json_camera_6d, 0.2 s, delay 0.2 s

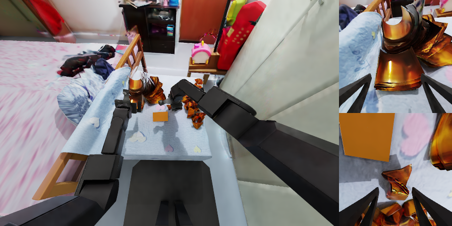R 32 -47 697, -5 37 93, -25 -90 35, 64. L -246 -68 647, -8 -44 89, 99 7 12, 99. Base. Camera 621, 1 -50 -87
{"right": {"position": [0.032, -0.047, 0.697], "rotation": [-0.968, 0.212, -0.138, -0.248, -0.903, 0.351], "gripper": 0.064}, "left": {"position": [-0.246, -0.068, 0.647], "rotation": [0.114, -0.894, -0.432, 0.990, 0.067, 0.122], "gripper": 0.099}, "base": [0.000, 0.000, 0.000]}

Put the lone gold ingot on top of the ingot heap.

{"right": {"position": [0.031, -0.044, 0.708], "rotation": [-0.967, 0.212, -0.139, -0.248, -0.904, 0.349], "gripper": 0.064}, "left": {"position": [-0.246, -0.068, 0.647], "rotation": [0.114, -0.894, -0.432, 0.990, 0.066, 0.124], "gripper": 0.099}, "base": [0.000, 0.000, 0.000]}
